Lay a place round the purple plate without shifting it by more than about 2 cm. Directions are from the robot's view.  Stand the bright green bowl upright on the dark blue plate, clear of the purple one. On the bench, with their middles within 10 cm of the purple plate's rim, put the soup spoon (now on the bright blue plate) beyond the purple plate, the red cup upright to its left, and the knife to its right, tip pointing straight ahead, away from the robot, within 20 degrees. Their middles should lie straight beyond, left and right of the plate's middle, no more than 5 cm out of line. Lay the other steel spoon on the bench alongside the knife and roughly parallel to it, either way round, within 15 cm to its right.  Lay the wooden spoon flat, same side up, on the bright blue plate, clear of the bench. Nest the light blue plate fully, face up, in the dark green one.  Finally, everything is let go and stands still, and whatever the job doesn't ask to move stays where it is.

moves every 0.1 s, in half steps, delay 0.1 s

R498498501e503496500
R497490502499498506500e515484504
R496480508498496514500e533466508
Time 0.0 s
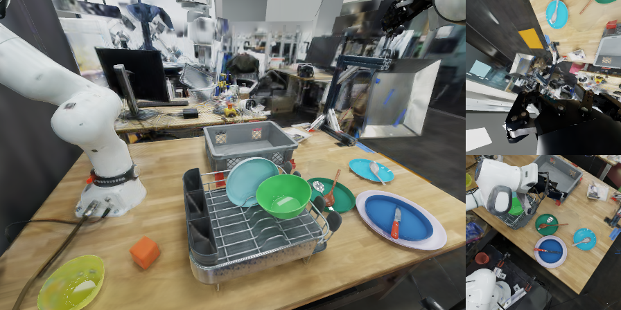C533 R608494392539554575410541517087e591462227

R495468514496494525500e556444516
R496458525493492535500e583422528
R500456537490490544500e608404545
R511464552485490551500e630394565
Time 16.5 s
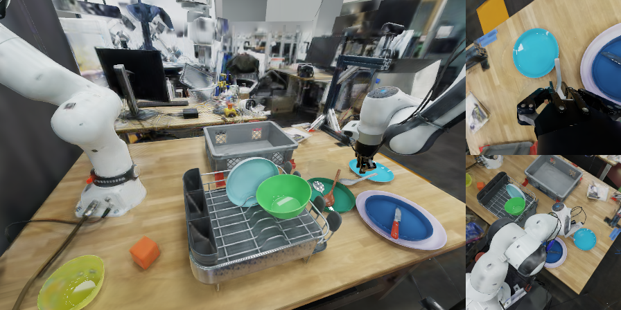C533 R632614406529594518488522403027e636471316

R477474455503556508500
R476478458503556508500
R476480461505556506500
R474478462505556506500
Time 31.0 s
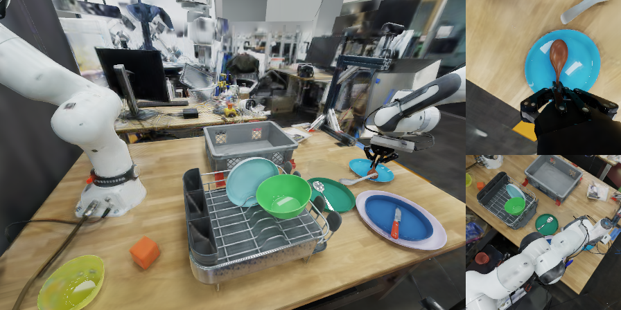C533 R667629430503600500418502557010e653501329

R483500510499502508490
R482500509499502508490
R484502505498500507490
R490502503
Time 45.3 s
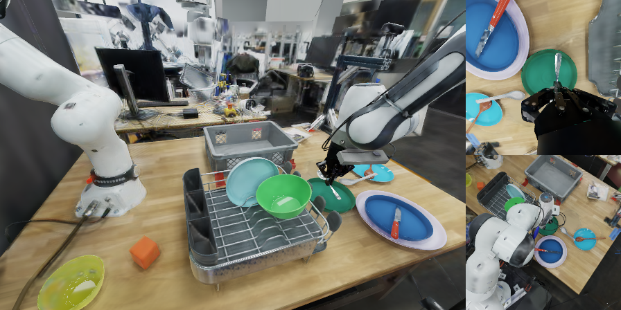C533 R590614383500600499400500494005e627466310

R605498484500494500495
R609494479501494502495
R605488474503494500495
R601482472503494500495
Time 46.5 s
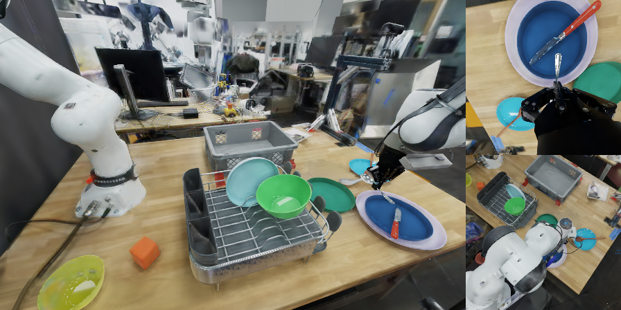C533 R635617380499600499401499486005e647462310

R594482473503492500495
R594482473503492500495
R591482472503492500495
R590482473503492500495
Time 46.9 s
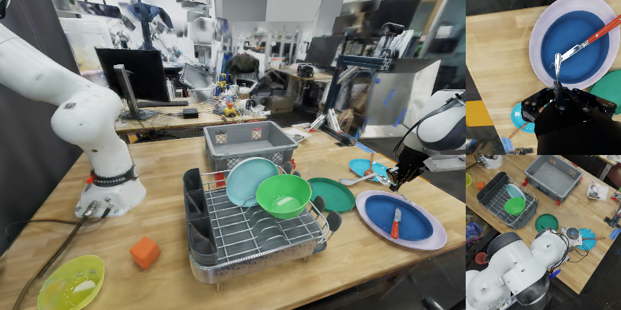C533 R650617379499600498401499483005e654462309

R588482475503492500495
R587482476503492500495
R587482476503492500495
R587482476503492500495
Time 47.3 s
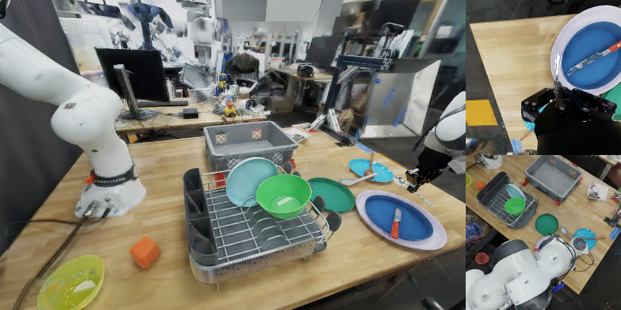C533 R665617377499600499402499480005e661461307

R587482476502492499495
R586484479502492499495
R587484480502492499495
R588486485502490499495
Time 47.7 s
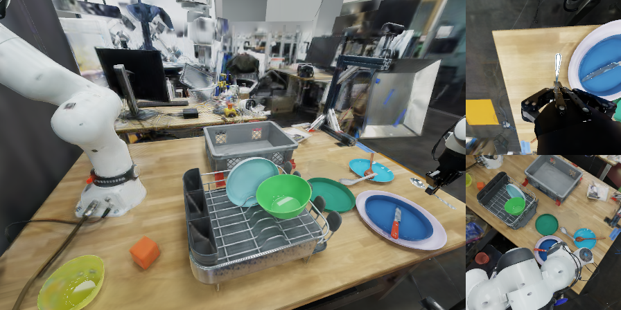C533 R680616374499600499403499478005e667461305

R580500488502492499495
R573518491500492500495
R546540496500494500495
R526554498
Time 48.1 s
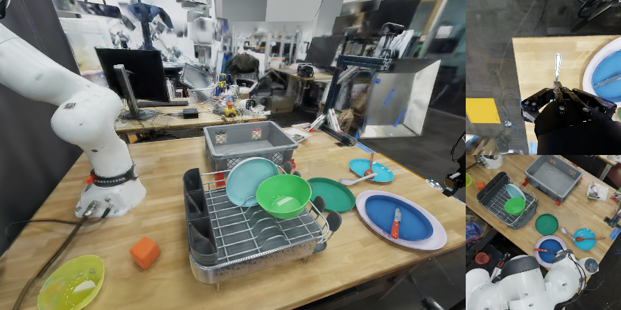C533 R693617372499600500403499475005e673462304

R511558502
R505544506
R505536506
R508528507
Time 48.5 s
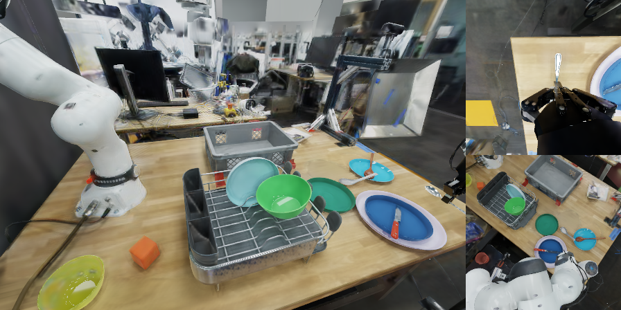C533 R694624371498600499403498475005e676467307

R509524506
R508524504
R508522504
R506522505
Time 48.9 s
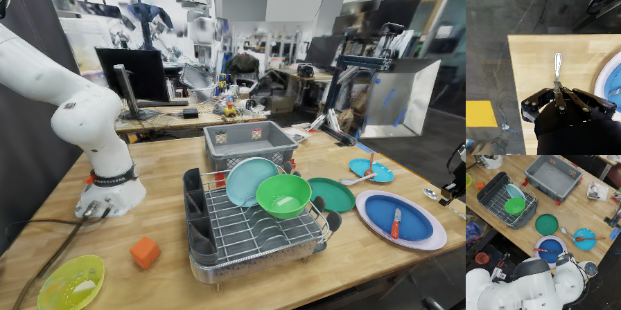C533 R694628372498600499403497475005e677470309

R506522505
R505518504
R505512504
R504506505
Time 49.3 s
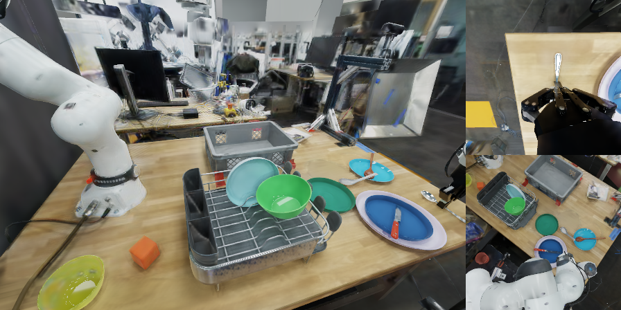C533 R695631372497600499403497475005e678472310

R504502505
R505502504
R504502502
hold
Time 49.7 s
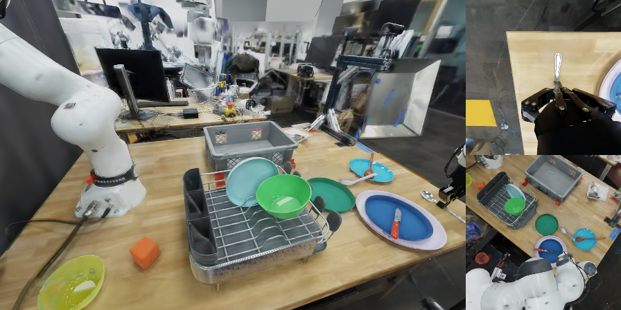C533 R695631372499600500404498473005e678472310

hold
hold
hold
R499502498500502500521
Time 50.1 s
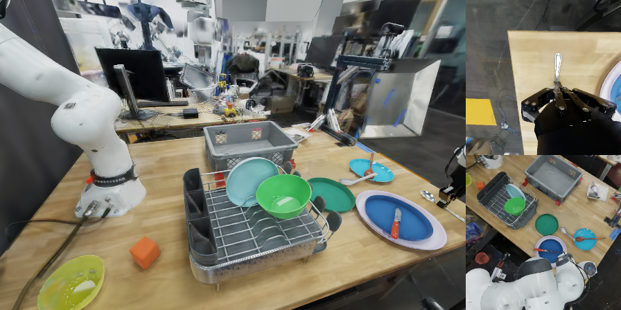C533 R695631372499600500404499472005e678472310

R499502498500502500521
R499502498500500500521
R499502498500500500512
hold
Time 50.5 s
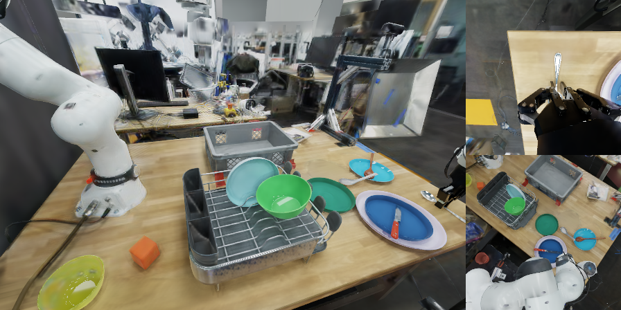C533 R695631373499600500404499473024e678472310

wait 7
R498458497
R496412495500502500500
R469386485497514500500
R439368471494528502500
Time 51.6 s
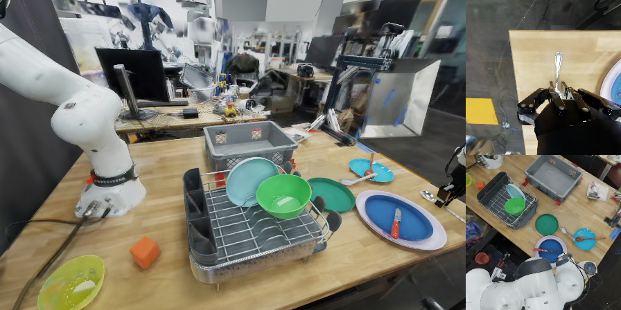C533 R696629374500600501404500474026e677471309

R408384456491538504500
R391408446491542504500
R404436447491536504500
R407450445491538504505
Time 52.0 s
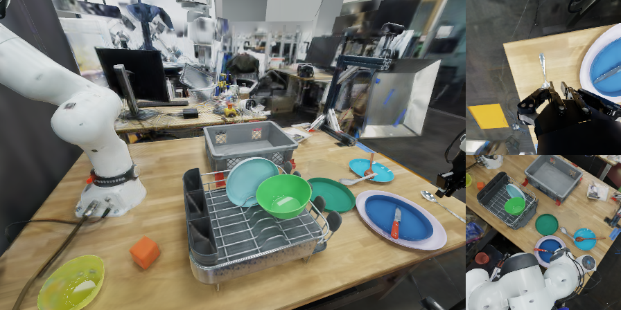C533 R688617372500600500401500488026e670462304

R412454445491540504505
R427458452492536503500
R423454453492536503500
R419452451492540503500
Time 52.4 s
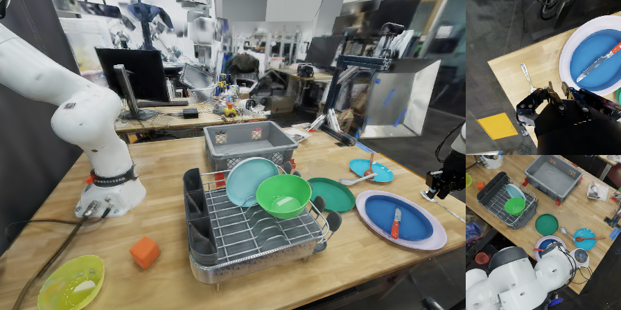C533 R674614367498600497400498508031e663457302

R430454455492534503500
R423452453492536503500
R419452451492540503500
R428454454492536503500
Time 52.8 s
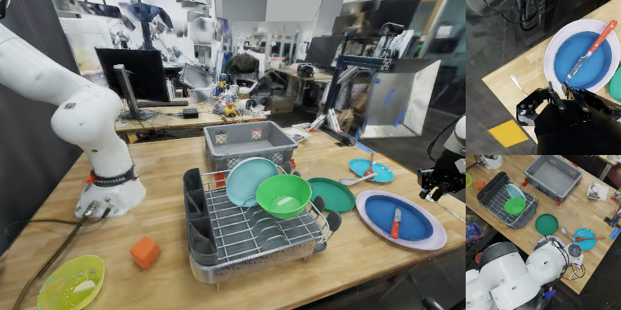C533 R663612364497600496403498526031e658454299

R422454451491536502506
R418452449490540503506
R428456454492534503505
R423456453492536503500
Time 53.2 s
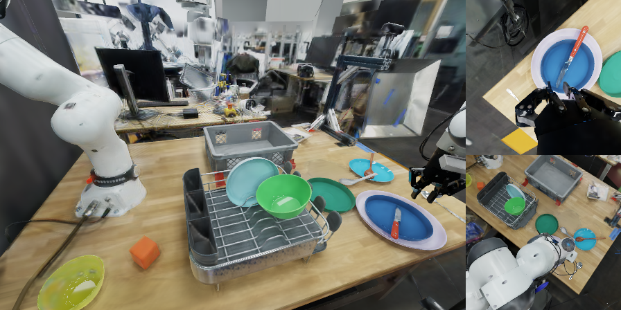C533 R652609360496600494410498543037e653451297

R426456453492536503500
R426458453491534504500
R444462462494524505500
R455476463494518505500
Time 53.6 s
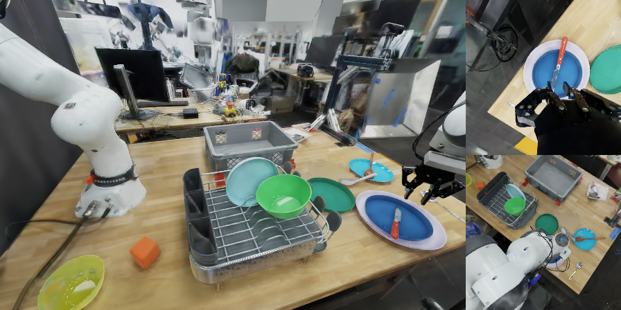C533 R643607356494600493418499557037e648449294

R465488466495516504500
R466496468495514504500
R467498472495512504500
R469500478498510504500
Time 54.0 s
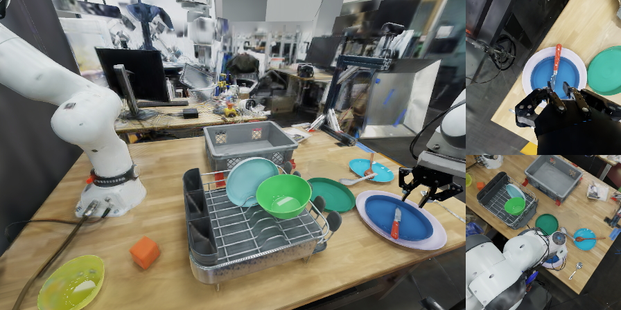C533 R639607353493599492422500563037e647448293

R470502483498510504500
R473504483498508504500
R473506483498508504500
R472506486500508503500
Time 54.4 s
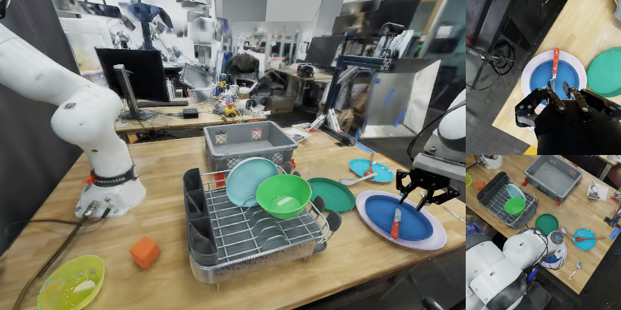C533 R637609352493599491425500566037e646449294

R476502488500506503500
R480498490
R484492489
R487490490
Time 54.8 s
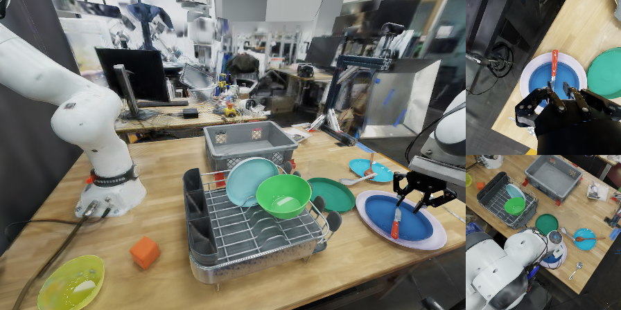C533 R635610351493599491426500567037e645450295

R488490491
R488490491
R488490491
R492490493
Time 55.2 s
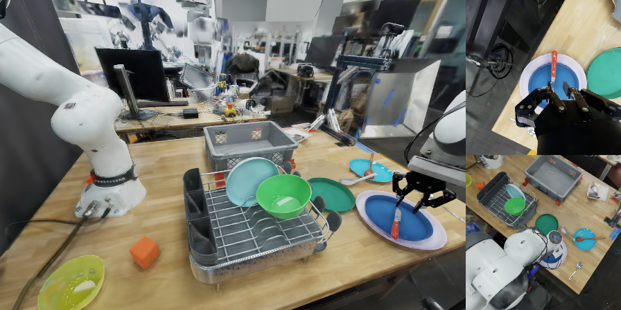C533 R634611351492599491427500568037e645450295

R498490494
R502490496
R503492498
R504494499
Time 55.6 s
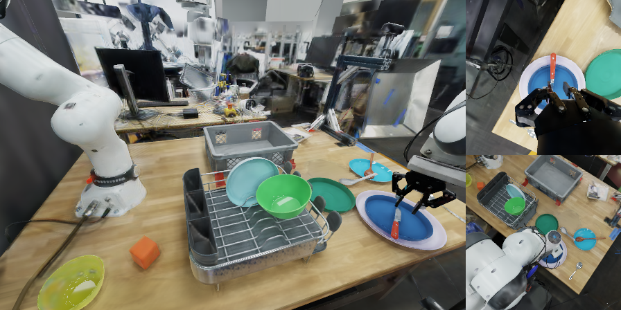C533 R633610350491599491427500569037e645449294

R503498500
hold
hold
hold
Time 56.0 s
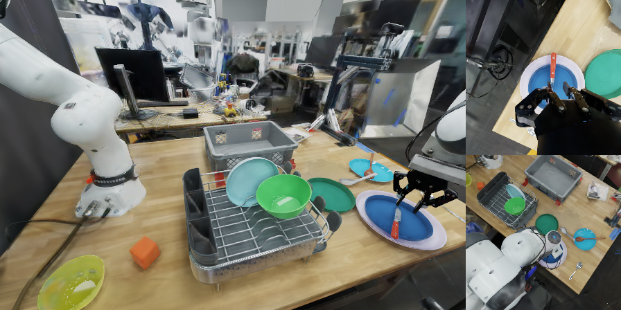C533 R633609350492599492427499568037e645449293

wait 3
R498524497
R496546495
R496568495
R496584498
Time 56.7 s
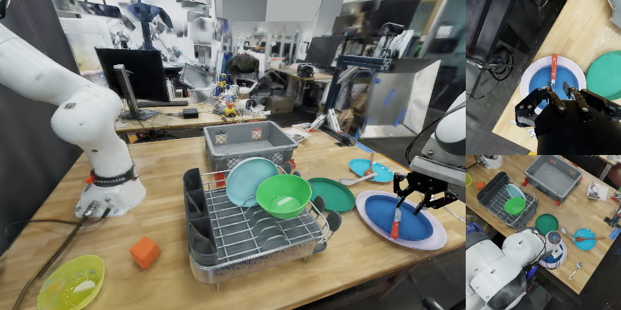C533 R633611349491599491426500568037e645450295

R495584504
R492580509
R492564516
R491552519
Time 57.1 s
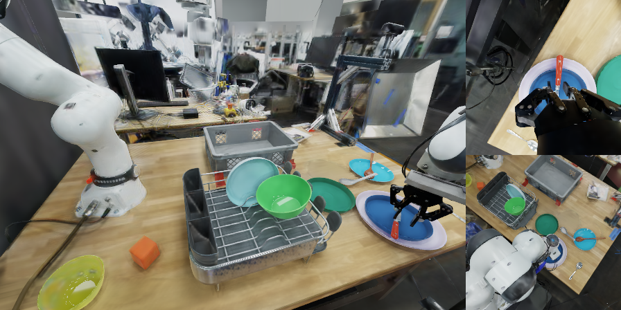C533 R633620346491599490427501568037e646455302

R493538520
R494530519
R496524518
R496520518
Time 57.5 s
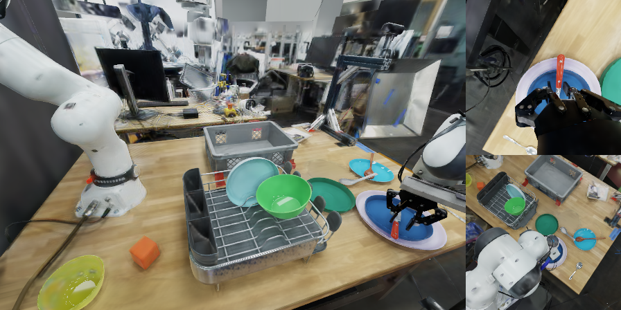C533 R633624346491599489427501568037e646458306

R496518515
R496516515
R496514515
R496514515
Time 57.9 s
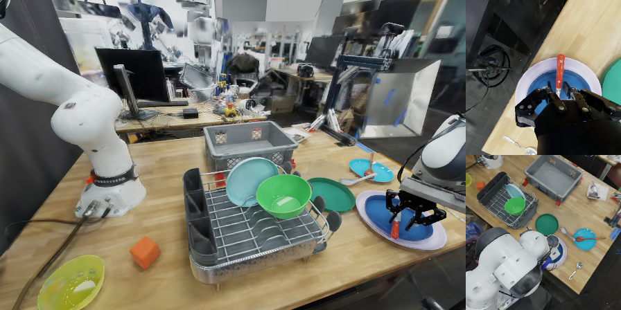C533 R633625347491599490427500568037e646459306

R497514512503498500463
R499512508502498499463
R499508506500500500466
R502502503500500500474
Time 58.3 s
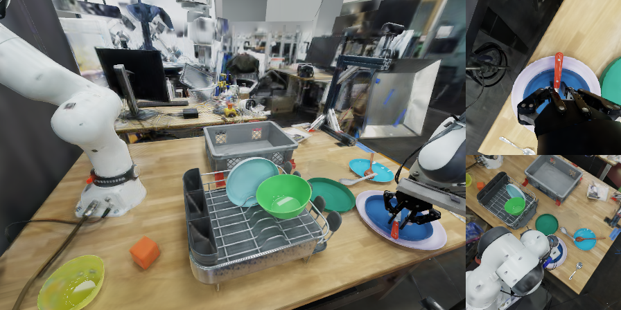C533 R632626348491599491426499568021e646460308

R504498502500500500483
R506498501500500500486
R504498499500500500487
R504498499499500498487
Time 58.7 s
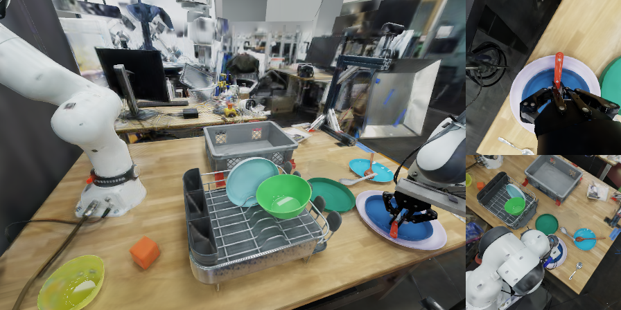C533 R632627349491599491426499568013e646461308

R504498499
R503498498
hold
R500498497
R500472497
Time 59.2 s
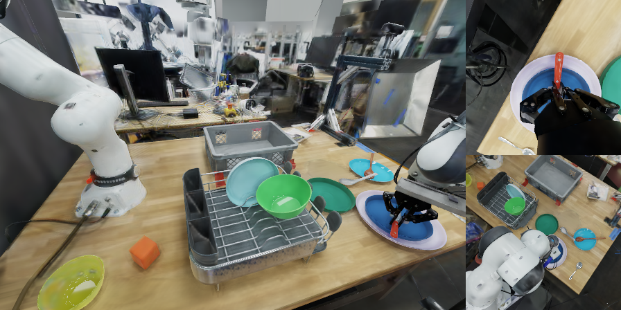C533 R632627349491599491426499568013e645460308

R500448497
R500424497
R501406494
R499420488
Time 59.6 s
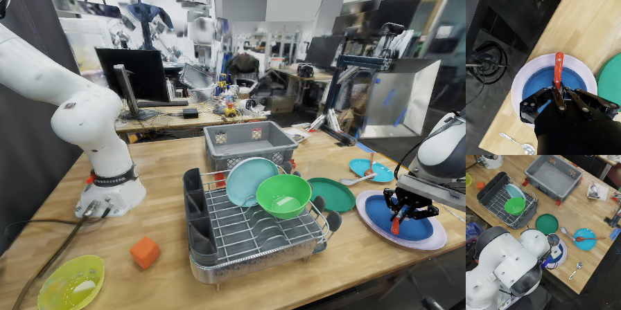C533 R632623350491599491426499567013e645458306

R501442482
R501466477
R499482476
R499488478
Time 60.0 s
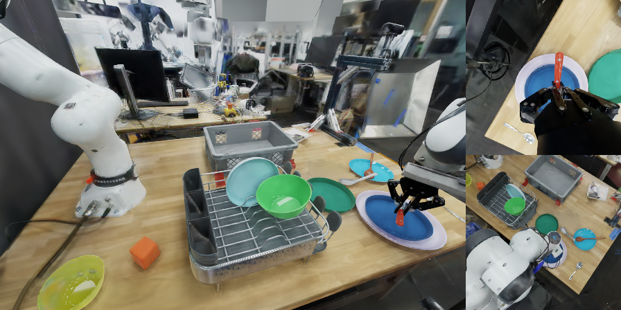C533 R632616351491599492425499567013e645453300

R499488481
R498488487
R497488492
R496490495
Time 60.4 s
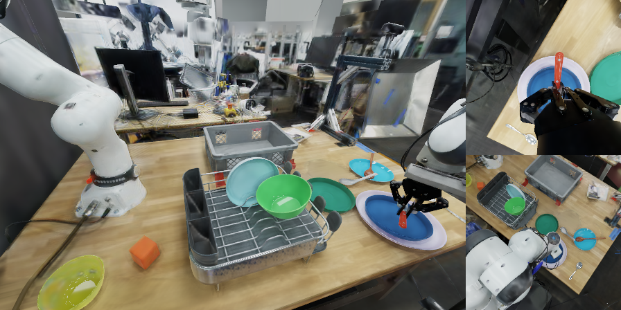C533 R633615349492599491426500567013e645452298

R496494498
R496498501
R496502501
R496504501
